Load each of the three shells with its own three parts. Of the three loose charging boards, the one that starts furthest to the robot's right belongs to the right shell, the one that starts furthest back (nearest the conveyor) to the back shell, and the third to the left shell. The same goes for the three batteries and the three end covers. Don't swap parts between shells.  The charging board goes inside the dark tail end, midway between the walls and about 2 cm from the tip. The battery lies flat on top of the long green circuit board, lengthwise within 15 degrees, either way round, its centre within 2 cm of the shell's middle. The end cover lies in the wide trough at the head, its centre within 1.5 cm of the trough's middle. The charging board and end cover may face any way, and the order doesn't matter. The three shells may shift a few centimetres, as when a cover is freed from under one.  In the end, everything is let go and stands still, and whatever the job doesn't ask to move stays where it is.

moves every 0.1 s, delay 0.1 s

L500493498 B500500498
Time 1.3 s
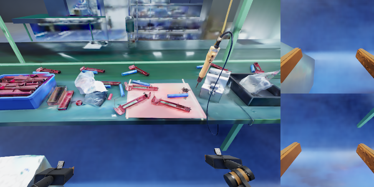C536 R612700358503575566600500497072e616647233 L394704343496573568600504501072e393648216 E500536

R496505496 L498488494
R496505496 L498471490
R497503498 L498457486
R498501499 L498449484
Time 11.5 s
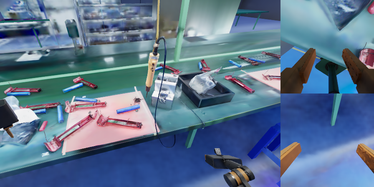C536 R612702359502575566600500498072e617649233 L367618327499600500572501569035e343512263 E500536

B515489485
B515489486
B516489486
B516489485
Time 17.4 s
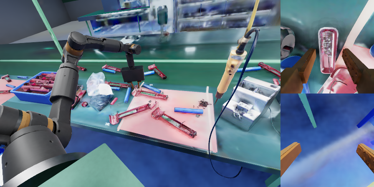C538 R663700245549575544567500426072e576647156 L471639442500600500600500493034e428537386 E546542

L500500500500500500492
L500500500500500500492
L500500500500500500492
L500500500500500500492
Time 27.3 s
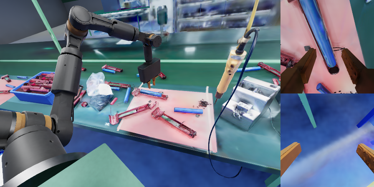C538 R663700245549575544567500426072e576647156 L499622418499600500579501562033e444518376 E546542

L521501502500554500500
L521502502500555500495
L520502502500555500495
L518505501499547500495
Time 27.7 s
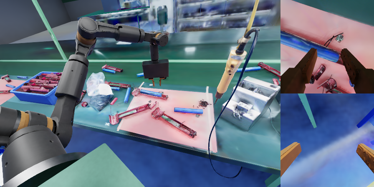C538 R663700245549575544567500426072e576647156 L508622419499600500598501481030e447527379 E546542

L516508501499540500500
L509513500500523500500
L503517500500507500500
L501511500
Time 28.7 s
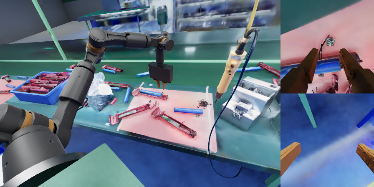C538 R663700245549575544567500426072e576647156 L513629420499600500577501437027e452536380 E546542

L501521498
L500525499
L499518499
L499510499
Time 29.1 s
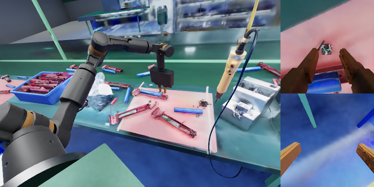C538 R663700245549575544567500426072e576647156 L514637419501600500577499436027e453539381 E546542

L500504500500500500495
L500501500500500500495
L500500500500500500492
L500500500500500500492
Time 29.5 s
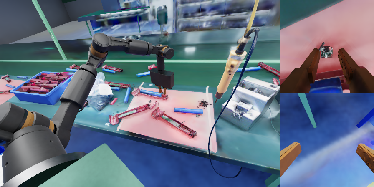C538 R663700245549575544567500426072e576647156 L514638419501600500576499436022e453540381 E546542

L500500500500500500492
L500500500500500500492
L500500500500500500493
L500500500500500500495
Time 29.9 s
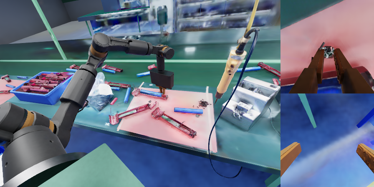C538 R663700245549575544567500426072e576647156 L514638419501600500576499436011e453540381 E546542

L500500500500500500495
L500500500500500500495
L500500500500500500495
L500500500500500500519
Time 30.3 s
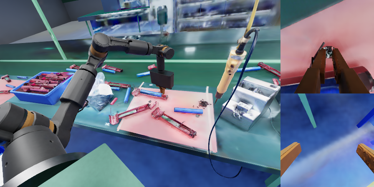C538 R663700245549575544567500426072e576647156 L514638419501600500576499436008e453540381 E546542

L500500500500500500519
L500500500500500500513
hold
hold
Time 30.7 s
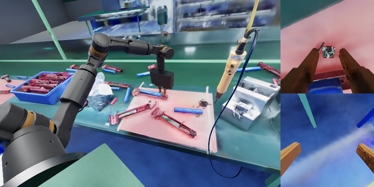C538 R663700245549575544567500426072e576647156 L514638419501600500576499436026e453540381 E546542

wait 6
L500501500
hold
L500502500501500501500
L500502500
L500501500500500500495
L500501500500500500495
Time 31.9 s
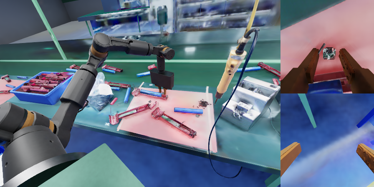C538 R663700245549575544567500426072e576647156 L514639419500600501577501436025e454540381 E546542

L500501500500500500492
L500500500500500500492
L500500500500500500492
L500500500500500500493
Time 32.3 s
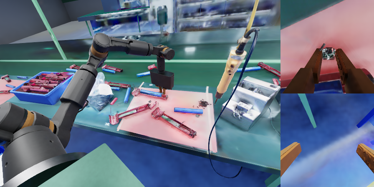C538 R663700245549575544567500426072e576647156 L514639419500600501577501436016e454540381 E546542

L500500500500500500493
L500500500500500500495
L500493500500500500495
L500486500500500500506
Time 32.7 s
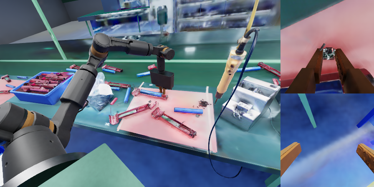C538 R663700245549575544567500426072e576647156 L514639419500600501577501436015e454540381 E546542

L500473499500503500500
L501461499500505500500
L502469495500517499500
L501481490500529499500
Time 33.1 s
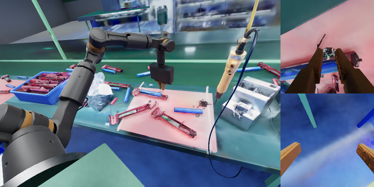C538 R663700245549575544567500426072e576647156 L514628418499600501570501429015e452535380 E546542

L501491486500540500500
L501498483500549500500
L501500482500550500500
L501500482500550500500
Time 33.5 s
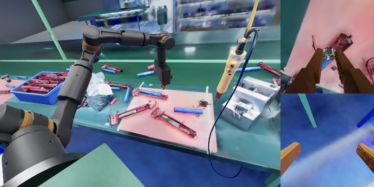C538 R663700245549575544567500426072e576647156 L515624412500600501512501401015e448533381 E546542

L501504484499541500500
L501508487499532500500
L500512493500518500500
L499515498500506500500
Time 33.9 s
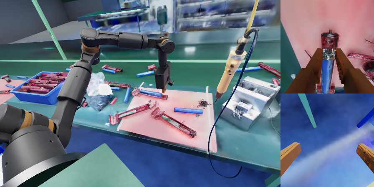C538 R663700245549575544567500426072e576647156 L516626406500600501457500410015e445535382 E546542

L499509499
L500502499
L500500500
hold
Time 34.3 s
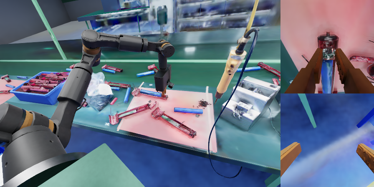C538 R663700245549575544567500426072e576647156 L515629406500600500453500412015e445537382 E546542

L499508501
L499515502
L499514501
L499511500
L499505500500499500514
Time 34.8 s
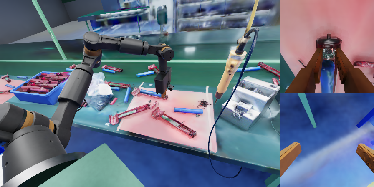C538 R663700245549575544567500426072e576647156 L516633406500600500453500412015e446539383 E546542

L500502500500499500505
hold
hold
hold
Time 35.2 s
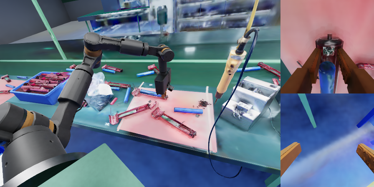C538 R663700245549575544567500426072e576647156 L516634406500600500454500411021e446539383 E546542

hold
L499492500
L500483499
L507475492501499500500
L513470485501498500500
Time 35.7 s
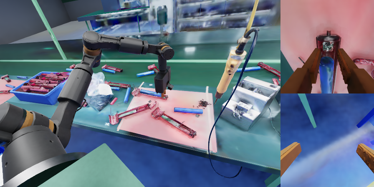C538 R663700245549575544567500426072e576647156 L515631406499600500455500411021e446537382 E546542

L526481471500495500508
L536494460500492500508
L540499453500492500509
L540500452500491500506
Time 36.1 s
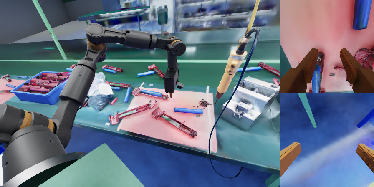C538 R663700245549575544567500426072e576647156 L527624392499600501464500407030e455532377 E546542

L534504458500492500507
L532507461501494500505
L519511477501497500500
L507516491
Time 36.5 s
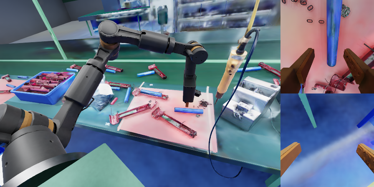C538 R663700245549575544567500426072e575647156 L542626375500600501474501403038e468530370 E546542

L501510498
L499503500
hold
hold
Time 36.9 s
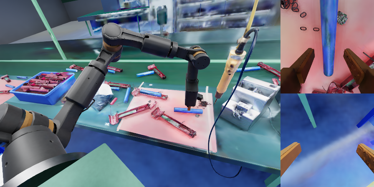C538 R663700245549575544567500426072e576647156 L542629374500600501474501403038e470532369 E546542

L499509500499498500500
L498518500
L498519500
L499516500
L499508500500500501495
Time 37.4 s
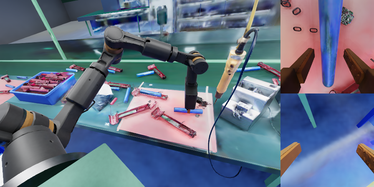C538 R663700245549575544567500426072e576647156 L542635374500600500476501403038e471535370 E546542

L499502500500500501495
L500501500500500500492
L500500500500500500492
L500500500500500500492
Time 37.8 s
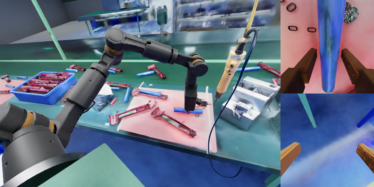C538 R663700245549575544567500426072e576647156 L542636374500600500476500403030e471536370 E546542

L500500500500500500492
L500500500500500500492
L500500500500500500492
L500500500500500500495
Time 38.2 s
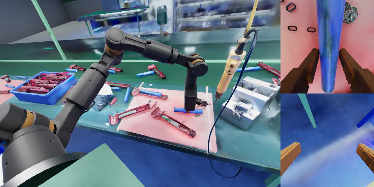C538 R663700245549575544567500426072e576647156 L542636374500600500476500403026e471536370 E546542

L500493500500500500506
L500486500
L497472498500504499500
L494460497500507499500
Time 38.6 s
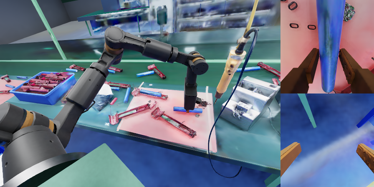C538 R663700245549575544567500426072e576647156 L541633374499600500475500403026e470534370 E546542

L484469490500520499500
L474482484500533499500
L469497480500532500500
L470508479500527500500
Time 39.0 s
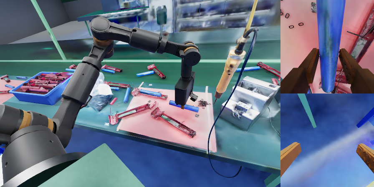C538 R663700245549575544567500426072e576647156 L531623367500600500438500421026e460527373 E546542

L480511485500515500500
L489511492
L495506496
L499501499
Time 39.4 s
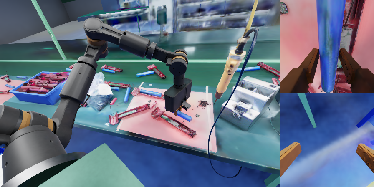C538 R663700245549575544567500426072e576647156 L525626362500600500428500431026e455527376 E546542

hold
hold
L496501496
L491502492
L487505488
